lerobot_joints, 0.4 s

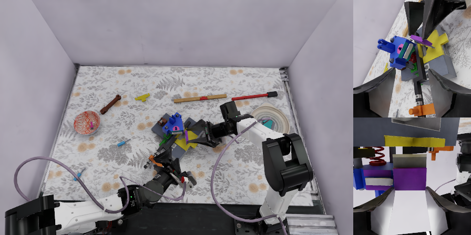R joints 17 113 67 -27 -57 108, 324 -37 108, -10 85 -52, -99 -13 -2, 47. L joints -71 73 23 37 -36 38, 222 29 160, 82 -54 -18, -49 -50 -71, 51. Camera -5 10 909, 46 2 -89, 2 -100 0
{"right_j1.pos": 16.8, "right_j2.pos": 113.3, "right_j3.pos": 66.9, "right_j4.pos": -27.2, "right_j5.pos": -57.5, "right_j6.pos": 108.5, "right_grip.pos": 50, "left_j1.pos": -70.8, "left_j2.pos": 72.6, "left_j3.pos": 23.0, "left_j4.pos": 36.6, "left_j5.pos": -35.7, "left_j6.pos": 38.1, "left_grip.pos": 55}

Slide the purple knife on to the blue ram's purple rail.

{"right_j1.pos": 17.2, "right_j2.pos": 113.4, "right_j3.pos": 67.6, "right_j4.pos": -28.0, "right_j5.pos": -59.4, "right_j6.pos": 109.4, "right_grip.pos": 1, "left_j1.pos": -70.8, "left_j2.pos": 72.6, "left_j3.pos": 23.0, "left_j4.pos": 36.6, "left_j5.pos": -35.7, "left_j6.pos": 38.1, "left_grip.pos": 55}
